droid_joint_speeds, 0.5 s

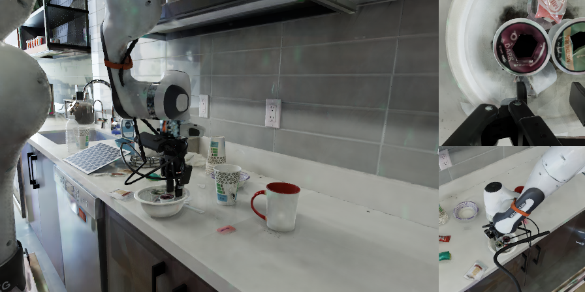R joints 29 23 4 -126 -3 149 32, 465 303 53, -1 0 -100, -4 100 0, 45. Camera 29 -424 366, 63 75 -20, 77 -63 3

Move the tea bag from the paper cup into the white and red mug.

[0.00, 0.00, 0.00, 0.00, 0.00, 0.00, 0.00, 0.49]
